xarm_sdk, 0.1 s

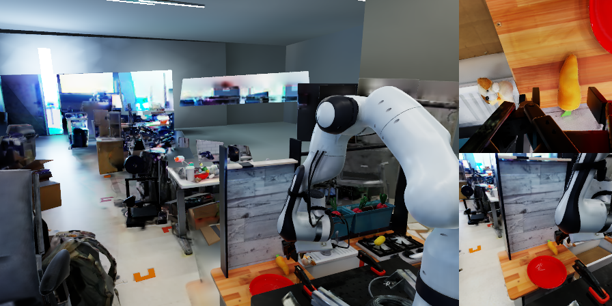R 566 15 92, 36 -3 -93, 13 99 2, 55. Camera -351 598 763, 93 -30 -22, -31 -95 0
arm.set_servo_cartesian([566.4, 15.3, 91.9, 178.7, 21.0, 172.1])
arm.set_gripper_position(533)

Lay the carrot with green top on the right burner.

arm.set_servo_cartesian([574.8, 25.3, 87.4, 180.2, 24.5, 175.8])
arm.set_gripper_position(525)
